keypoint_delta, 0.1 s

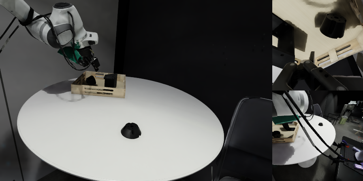R -231 198 811, 16 80 57, -84 -20 51, 76. Camera 319, 4 36 93, 99 -12 0

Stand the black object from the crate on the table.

R491500504508502489512495508
